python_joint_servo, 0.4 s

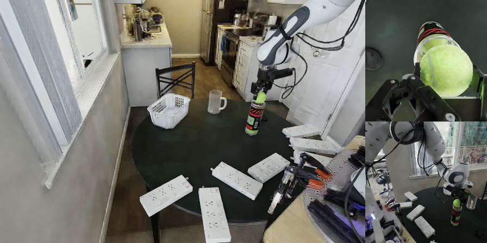R joints -35 45 8 -102 -11 146 -11, 583 -291 248, 1 -1 -100, 14 99 0, 64. Camera 56 644 738, 66 -51 -55, -60 -80 1
arm.servo_j([-0.606, 0.778, 0.147, -1.781, -0.187, 2.556, -0.185])
arm.gripper.move(0.064)

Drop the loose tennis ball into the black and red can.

arm.servo_j([-0.629, 0.769, 0.167, -1.775, -0.208, 2.530, -0.191])
arm.gripper.move(0.024)
